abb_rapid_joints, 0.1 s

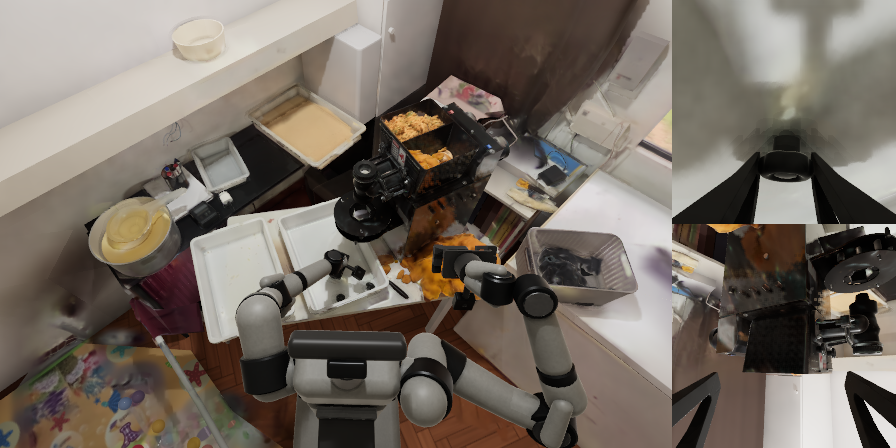R joints 49 77 126 -137 16 -68 -81, 279 -258 561, 77 -3 -63, 2 100 -2, 89. L joints -28 6 -58 -56 -53 21 -62, 465 52 27, 5 10 -99, -93 38 -1, 35. Camera -146 0 1324, 54 4 -84, 3 -100 -2
T_ROB_R: MoveAbsJ [48.7,77.1,125.9,-136.8,15.7,-68.0,-80.8], vmax, fine, tool0;
T_ROB_R: g_MoveTo 89.3;
T_ROB_L: MoveAbsJ [-28.2,6.1,-57.6,-56.4,-53.0,21.4,-62.1], vmax, fine, tool0;
T_ROB_L: g_MoveTo 35.2;

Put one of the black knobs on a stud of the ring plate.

T_ROB_L: MoveAbsJ [-29.0,3.2,-63.3,-54.7,-59.1,26.3,-63.3], vmax, fine, tool0;
T_ROB_L: g_MoveTo 28.4;
